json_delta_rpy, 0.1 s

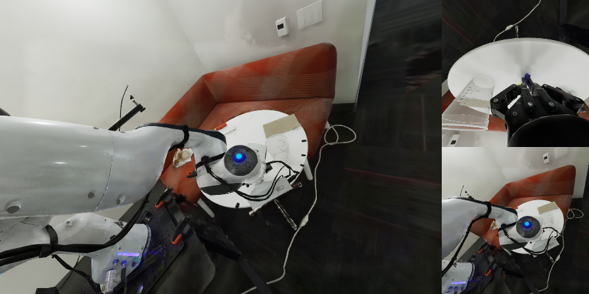R 512 -195 23, 21 37 -91, -89 46 -2, 13. Camera 367 -524 574, 22 73 -64, 63 -61 -48

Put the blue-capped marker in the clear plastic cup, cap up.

{"arm": {"position": {"x": 0.2, "y": 0.0, "z": 3.8}, "grip": 0.00}}
